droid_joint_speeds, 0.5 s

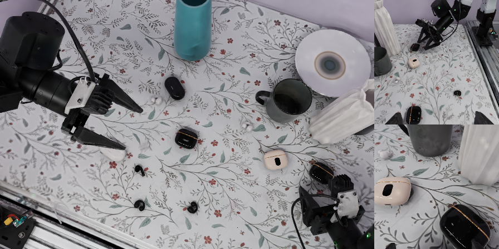R joints 10 95 21 40 -21 -10, 344 -273 38, 70 49 -51, 55 -83 -4, 67. L joints -22 86 69 -31 60 42, 276 130 256, -1 -93 -37, -100 1 1, 66. Camera 185 -14 757, 25 10 -96, 37 -93 0

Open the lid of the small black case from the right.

[0.50, 0.05, 0.00, -0.01, 1.04, 0.55, 0.27, 0.00, 0.00, 0.00, 0.00, 0.00, 0.00, 0.29]
